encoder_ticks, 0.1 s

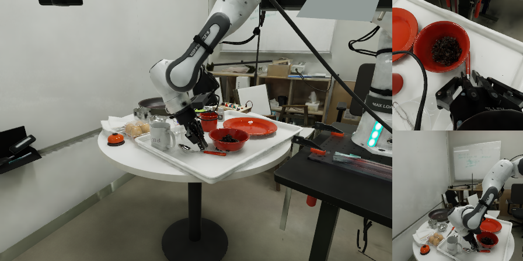R joints 16 55 9 -89 -13 114 6, 502 205 35, -43 -27 -86, -46 88 -5, 26. Camera -42 846 408, 63 -69 -35, -74 -67 0
2234,2677,2147,1035,1899,3341,2116,26

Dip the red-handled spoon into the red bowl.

2233,2684,2145,1020,1900,3364,2122,21
